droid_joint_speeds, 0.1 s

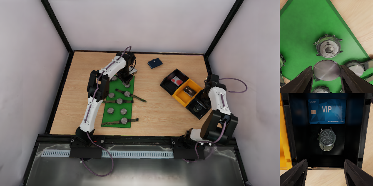R joints -18 77 55 -58 6 28, 233 -399 108, 14 -15 -98, -72 -69 0, 52. L joints -26 137 121 -76 1 16, 409 99 61, -2 1 -100, -67 -74 1, 39. Camera -203 19 972, 50 -2 -87, 1 -100 3

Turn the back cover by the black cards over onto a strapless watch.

[-0.06, 0.13, -0.26, 0.39, -0.01, -0.06, 0.43, -0.03, 0.13, 0.07, 0.05, 0.00, -0.03, 0.65]
